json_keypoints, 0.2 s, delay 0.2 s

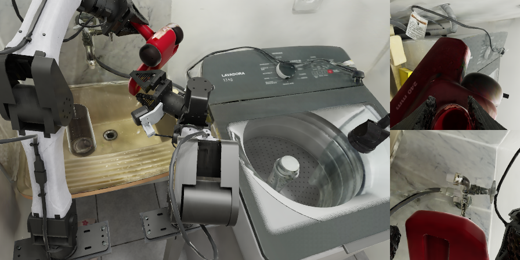R 297 -83 749, 73 69 -2, -13 17 98, 92. L 405 -111 858, 19 -80 -57, -10 -59 80, 29. Camera -250 1 1253, 57 -29 -77, -29 -95 14
{"right": {"points": [209.9, -165.2, 750.8, 304.5, -92.0, 693.6, 289.6, -73.5, 803.6]}, "left": {"points": [382.1, -14.4, 925.5, 402.6, -125.2, 877.4, 407.3, -96.2, 837.8]}}

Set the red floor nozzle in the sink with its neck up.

{"right": {"points": [209.9, -165.2, 750.8, 304.5, -92.1, 693.5, 289.6, -73.4, 803.7]}, "left": {"points": [378.9, -14.6, 925.4, 397.3, -118.0, 866.6, 399.0, -106.5, 850.3]}}
